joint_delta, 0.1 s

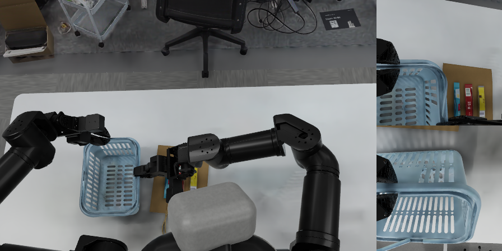R joints 91 -165 -68 -105 12 2 24, 317 221 144, -1 71 -70, -1 70 71, 14. L joints 33 102 25 -111 34 15 -55, 433 320 207, 15 -42 -90, -99 -1 -16, 5. Camera 23 32 1295, 38 1 -92, -2 -100 -1

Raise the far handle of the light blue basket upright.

R500500500500500500500486 L419383494422408562447495
